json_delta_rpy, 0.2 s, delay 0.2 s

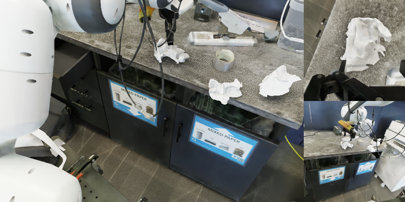R 725 253 116, 19 4 -98, 74 65 17, 88. Camera 50 -275 726, 47 44 -76, 68 -73 0

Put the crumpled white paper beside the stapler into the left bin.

{"arm": {"position": {"x": 1.2, "y": 0.5, "z": -21.6}, "rotation": {"roll": 0.2, "pitch": 0.2, "yaw": -1.1}, "grip": 1.00}}
